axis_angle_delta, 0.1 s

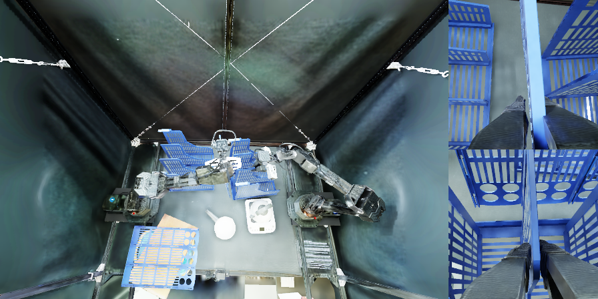R 138 -139 271, -9 71 -70, 99 14 1, 2. L 166 14 315, 64 4 -77, 13 -99 6, 3. Camera -185 17 1139, 44 -1 -90, 2 -100 2

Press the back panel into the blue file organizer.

right position: 0.0 -0.1 -0.2; rotation: -0.93 0.00 0.36 0.5; gripper: 0.0
left position: -0.6 -1.3 -0.8; rotation: 0.01 -1.00 0.02 1.0; gripper: 0.0
